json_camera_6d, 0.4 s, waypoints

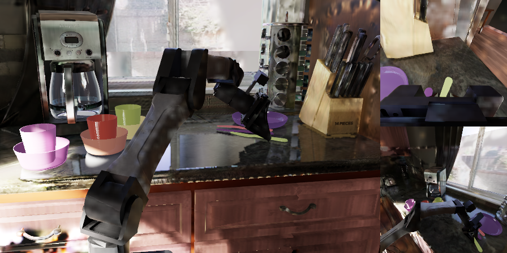R 220 26 955, 84 53 5, -12 28 -95, 32. Camera 298, 0 -96 -27
{"arm": {"position": [0.220, 0.026, 0.955], "rotation": [0.522, -0.797, -0.303, -0.119, 0.283, -0.952], "gripper": 0.032}}

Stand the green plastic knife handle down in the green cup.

{"arm": {"position": [0.218, 0.034, 0.959], "rotation": [0.536, -0.793, -0.291, -0.113, 0.274, -0.955], "gripper": 0.010}}
